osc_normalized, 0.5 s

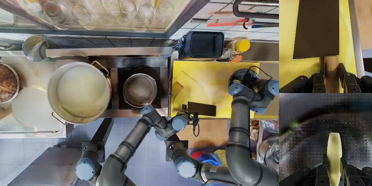R 504 -724 37, 0 0 -100, 96 -28 0, 20. L 302 -344 37, -3 -38 -93, -100 9 0, 25. Camera 594 3 1173, -14 -3 -99, 0 -100 3

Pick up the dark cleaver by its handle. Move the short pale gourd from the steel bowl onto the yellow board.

[-0.007, 0.028, 0.243, 0.001, 0.003, 0.012, 0.99, -0.003, 0.002, 0.000, 0.000, 0.000, 0.000, 1.00]
